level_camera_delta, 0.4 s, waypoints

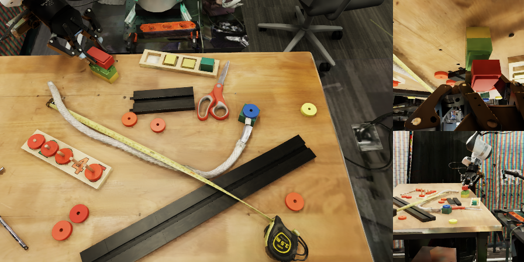R -253 471 462, 60 71 -37, 53 -1 85, 32. Camera 541, -1 89 46, 100 1 0

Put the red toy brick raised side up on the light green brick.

R498501496499500501468
